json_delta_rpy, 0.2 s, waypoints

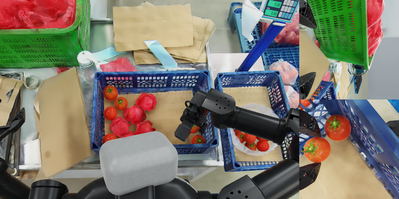R 337 -226 294, -4 -7 -100, 56 83 -8, 57. L 377 455 509, 90 -34 -26, -35 -94 1, 92. Camera 12 -26 1397, 38 -1 -92, -2 -100 1

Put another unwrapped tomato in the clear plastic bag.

{"right": {"position": {"x": 5.1, "y": -6.8, "z": 97.3}, "rotation": {"roll": 0.2, "pitch": -1.2, "yaw": -0.1}, "grip": 0.57}}
